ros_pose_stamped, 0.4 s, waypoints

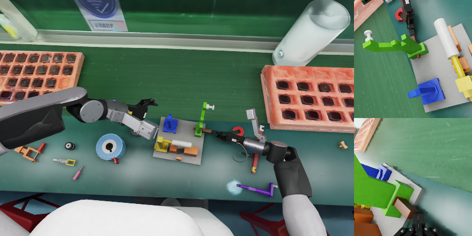R 363 -192 26, 36 82 -44, 35 -55 -75, 0. L 380 73 195, 27 -51 -82, -81 34 -47, 67. Camera 142 -32 841, 33 1 -94, 4 -100 0
right_pose: {position: {x: 0.3634, y: -0.1922, z: 0.0261}, orientation: {x: -0.844, y: -0.070, z: -0.254, w: 0.467}}
right_gripper: {position: 0.0000}
left_pose: {position: {x: 0.3798, y: 0.0725, z: 0.1953}, orientation: {x: 0.490, y: -0.818, z: 0.300, w: 0.016}}
left_gripper: {position: 0.0666}

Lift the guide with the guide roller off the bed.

right_pose: {position: {x: 0.3633, y: -0.1922, z: 0.0259}, orientation: {x: -0.844, y: -0.070, z: -0.254, w: 0.467}}
left_pose: {position: {x: 0.3210, y: 0.0761, z: 0.1211}, orientation: {x: 0.603, y: -0.758, z: 0.200, w: 0.144}}
left_gripper: {position: 0.0671}
